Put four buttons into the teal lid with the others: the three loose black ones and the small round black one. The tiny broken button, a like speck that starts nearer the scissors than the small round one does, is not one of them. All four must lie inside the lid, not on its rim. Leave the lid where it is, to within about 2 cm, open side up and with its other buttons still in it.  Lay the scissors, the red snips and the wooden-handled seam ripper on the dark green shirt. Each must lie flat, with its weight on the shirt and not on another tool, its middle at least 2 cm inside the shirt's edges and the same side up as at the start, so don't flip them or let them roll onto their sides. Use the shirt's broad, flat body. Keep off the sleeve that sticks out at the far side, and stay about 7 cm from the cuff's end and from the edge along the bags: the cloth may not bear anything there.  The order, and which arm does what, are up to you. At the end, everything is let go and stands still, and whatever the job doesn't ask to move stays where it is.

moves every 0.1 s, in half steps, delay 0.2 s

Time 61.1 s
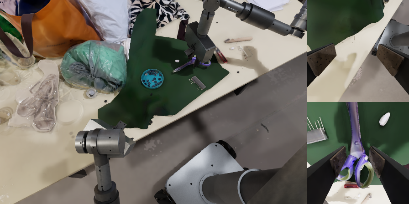C565 R547679385501600500458500591043e634627384 L470676297513595528581506442078e478657204 E500534

L513466530494560498500e453460572
L509464524496552499500e460462563
L507466520496544499500e469464554
L505470516497536498500e476470545
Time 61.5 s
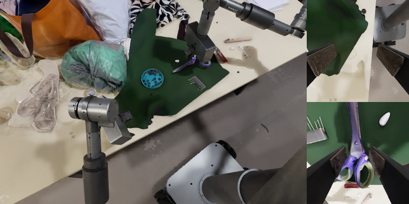C565 R547679385501600500458500591043e634627384 L474670304524596513541502409078e467649221 E500534

L502476511500526497500e481476531
L501484506498514499500e489486517
L500492503e497494508
L500498500
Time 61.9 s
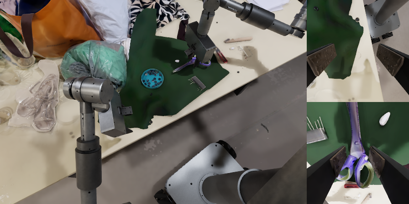C565 R547679385501600500458500591043e634627384 L475666307528596506522500402078e463644228 E500534

hold
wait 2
L502500504502504501500e500500500
L508502513503510502500e501496508
L516506522503520502500e504494518
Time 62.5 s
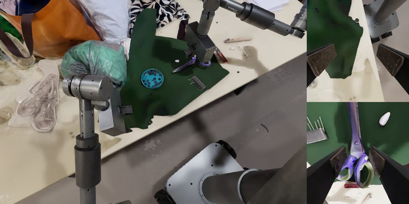C565 R547679385501600500458500591043e634627384 L475665307527596505521499402078e462643229 E500534

L523508533505530504500e505490526
L530510543506538505500e506486535
L534512548507544508500e509482542
L536512552508548509500e511478546
